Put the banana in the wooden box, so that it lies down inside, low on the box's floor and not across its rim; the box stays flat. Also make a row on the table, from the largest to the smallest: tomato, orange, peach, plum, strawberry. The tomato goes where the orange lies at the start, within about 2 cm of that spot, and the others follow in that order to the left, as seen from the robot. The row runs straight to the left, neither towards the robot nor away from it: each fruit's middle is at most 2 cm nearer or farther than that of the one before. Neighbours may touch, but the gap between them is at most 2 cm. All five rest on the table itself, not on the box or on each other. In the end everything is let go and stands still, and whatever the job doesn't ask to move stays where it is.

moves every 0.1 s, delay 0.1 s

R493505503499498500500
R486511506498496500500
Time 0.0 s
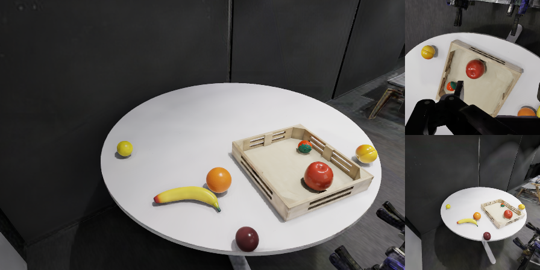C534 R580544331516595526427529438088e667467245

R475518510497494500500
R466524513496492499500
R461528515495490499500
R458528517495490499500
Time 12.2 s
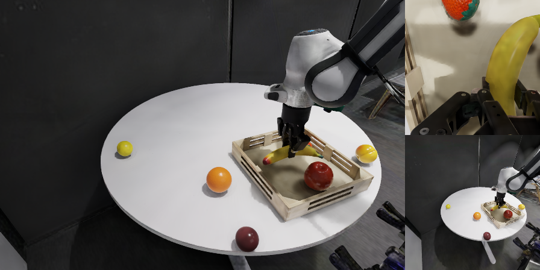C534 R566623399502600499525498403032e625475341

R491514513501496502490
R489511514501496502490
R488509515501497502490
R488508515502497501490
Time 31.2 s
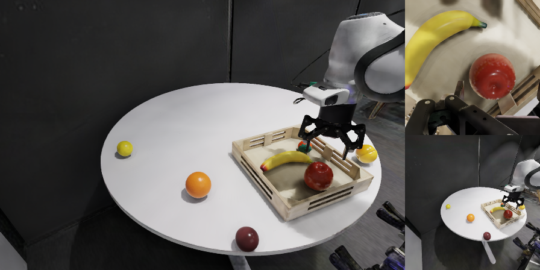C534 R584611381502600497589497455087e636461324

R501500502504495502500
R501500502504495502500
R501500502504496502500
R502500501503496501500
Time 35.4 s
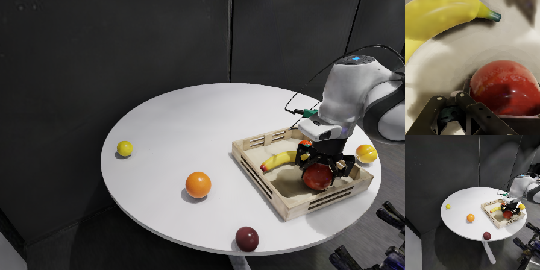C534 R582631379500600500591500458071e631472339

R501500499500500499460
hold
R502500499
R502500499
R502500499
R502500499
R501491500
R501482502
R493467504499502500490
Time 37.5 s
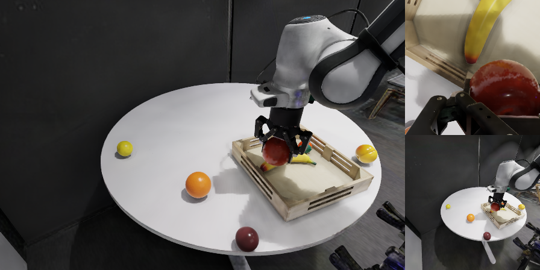C534 R548610382498600503578503438071e622469332

R457502495496511498490
R457504495496511498490
R457506495497510498490
R458509496497510498490
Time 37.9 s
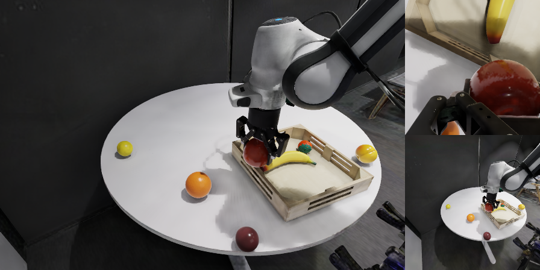C534 R534611382498600502571503430071e616473335

R459512496497510498490
R462518497497510498490
R464523498497510498490
R471528499498509498490
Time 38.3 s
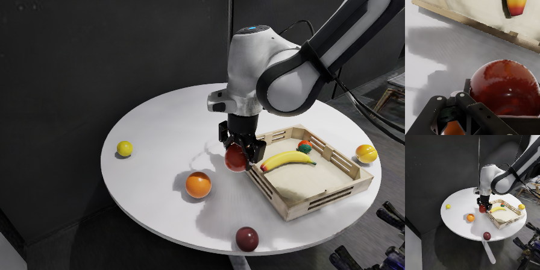C534 R522616381498600501564503423071e608480338

R477529500498508497490
R484525500499506497490
R489521501499504498490
R493516501
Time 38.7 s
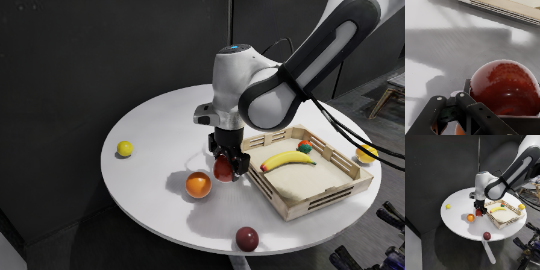C534 R516625380499600501558501419071e602488341

R495512501
R496509501
R496507500
R496506499
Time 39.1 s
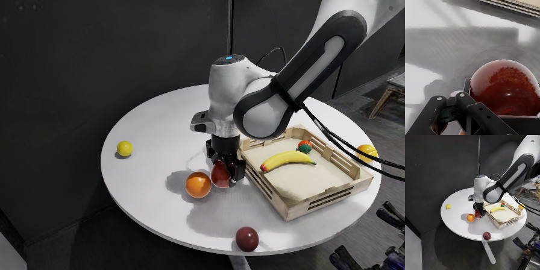C534 R515630380500600500558500418071e599492342

R496505499
R496505499
R496504499
R497501499
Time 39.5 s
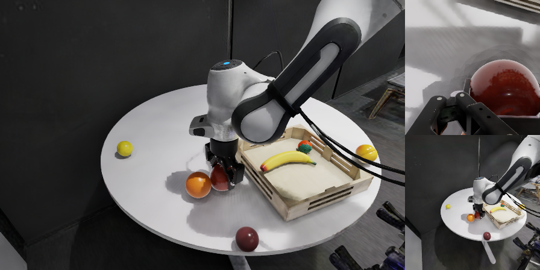C534 R514632380500600500558500418071e598493343

R497499500
R498499499
R498499499
hold
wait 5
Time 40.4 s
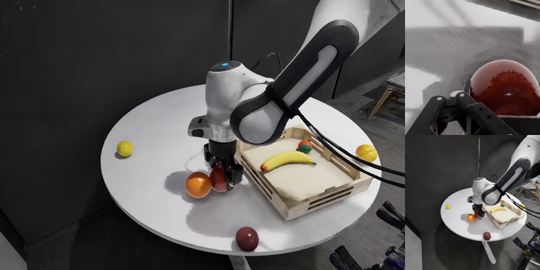C534 R513632380500600500558500418071e598494343

R500499500499500500517
R500499500499500500517
R500499500499500500517
R501499499499500500511
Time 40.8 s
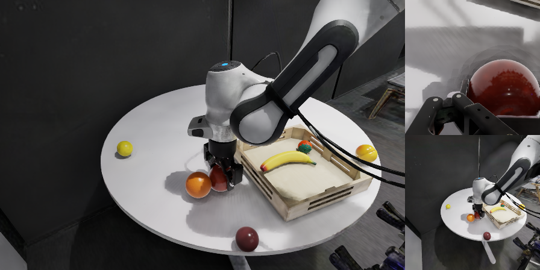C534 R513632380500600500558500418086e598494343

R502490499
R504481499
R514465501
R526451503
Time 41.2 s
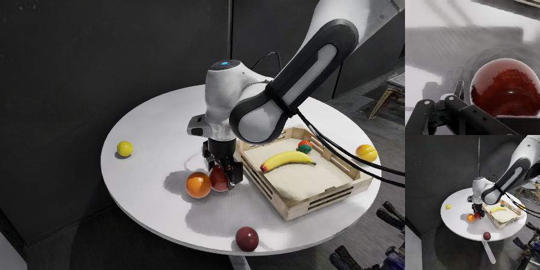C534 R512630381499600501557501418088e599492342

R542448504
R556450502499499497500
R563460500499498497500
R565468497499498497500
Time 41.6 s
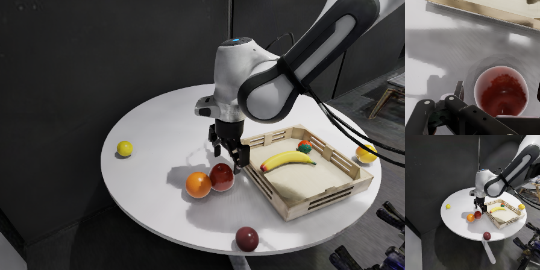C534 R521618386498600501556502417088e606484341

R551478493498498497500
R549481493498498498500
R548483494
R552484496
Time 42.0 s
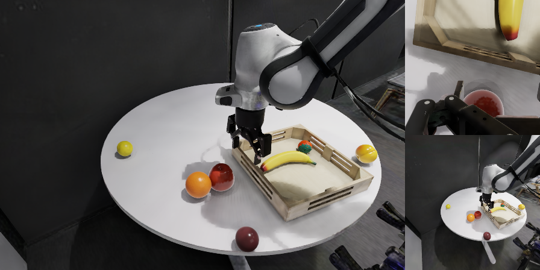C534 R534614387500600500556500417088e614477338

R556484499
R557485500
R557486500
R556488499
